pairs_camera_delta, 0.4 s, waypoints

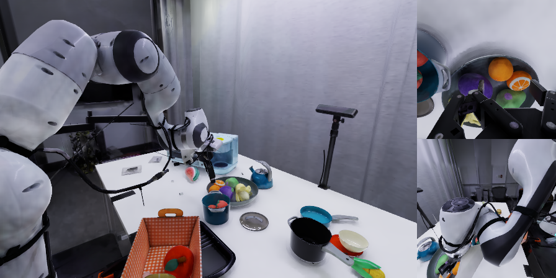R 13 181 995, 22 87 44, -23 -40 89, 75. Camera 552, -3 -96 -27

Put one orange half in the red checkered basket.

position x=+2 y=+5 z=+4 rotation rx=+0.6 ry=+0.4 rz=-0.3 grip=-1
